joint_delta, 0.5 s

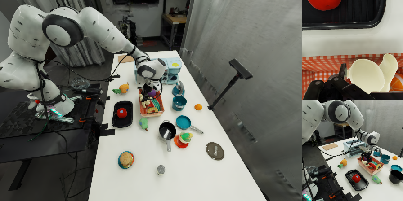R joints 1 46 2 -94 1 115 5, 564 42 98, -41 2 -91, 5 100 0, 89. Camera 549 -558 763, 10 64 -76, 99 -15 0

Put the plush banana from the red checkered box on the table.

R506512493512494502501500
